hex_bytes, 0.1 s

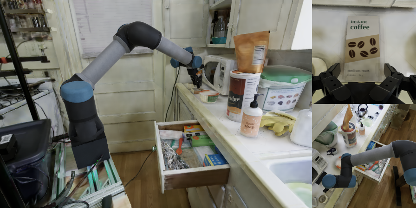R 311 329 1179, 30 95 2, 7 0 -100, 85. Camera 384, -1 37 93, 100 4 0

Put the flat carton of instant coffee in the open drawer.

802801825800800800010
